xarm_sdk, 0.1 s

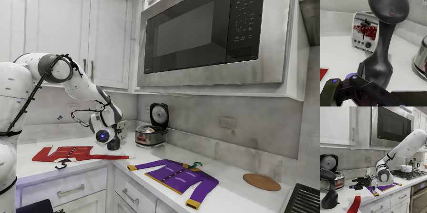R 588 348 187, 58 80 -12, 81 -56 18, 87. Camera 29 -705 440, 70 71 -4, 71 -70 7
arm.set_servo_cartesian([587.9, 347.5, 186.6, 124.4, -77.7, 110.4])
arm.set_gripper_position(849)

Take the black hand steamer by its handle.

arm.set_servo_cartesian([602.3, 370.7, 193.3, 144.7, -82.5, 88.9])
